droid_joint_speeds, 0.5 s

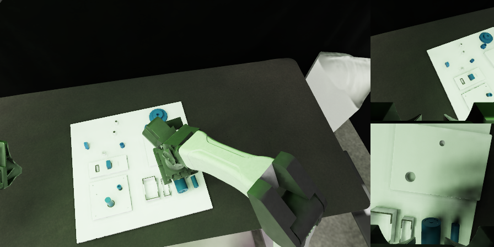R joints 36 108 76 -45 6 26, 290 -38 45, 24 5 -97, 17 -99 -1, 45. L joints 28 84 81 -55 32 38, 326 349 207, 64 -25 -73, -34 -94 3, 35. Camera 14 -4 827, 50 -9 -86, -19 -98 0

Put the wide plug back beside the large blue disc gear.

[0.17, -0.02, 0.14, 0.13, 0.20, 0.19, 0.57, 0.00, 0.00, 0.00, 0.00, 0.00, 0.00, 0.54]
